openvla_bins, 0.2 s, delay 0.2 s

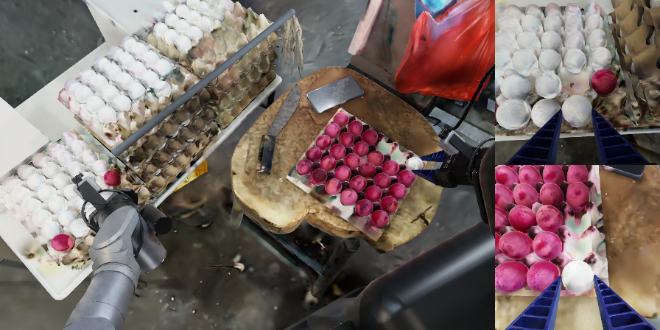R 462 -1 897, -54 -6 84, 59 -74 32, 44. L -361 92 856, -55 -20 81, 68 -68 30, 41. Camera 984, 0 -40 -91

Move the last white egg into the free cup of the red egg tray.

128 128 128 129 128 128 93 128 129 129 128 128 128 90
